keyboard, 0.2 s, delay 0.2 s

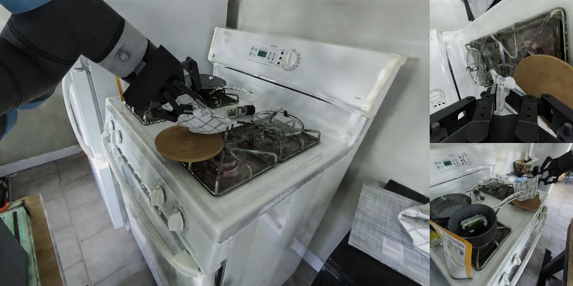R -30 170 417, 61 65 45, -62 75 -24, 12. Camera 341, 3 53 85, 100 -6 0

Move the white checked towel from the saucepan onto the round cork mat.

> a1 f1 s1 x12
